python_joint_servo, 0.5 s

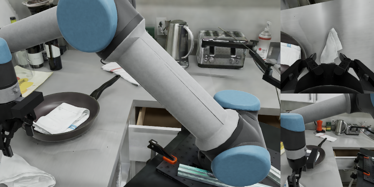R joints -155 -43 62 71 -270 3, 471 363 134, -1 -1 -100, -37 93 0, 85. Camera -146 604 613, 53 -69 -49, -79 -61 0
arm.servo_j([-2.712, -0.743, 1.088, 1.235, -4.713, 0.051])
arm.gripper.move(0.085)

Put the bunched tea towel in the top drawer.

arm.servo_j([-2.690, -0.751, 1.166, 1.153, -4.712, 0.081])
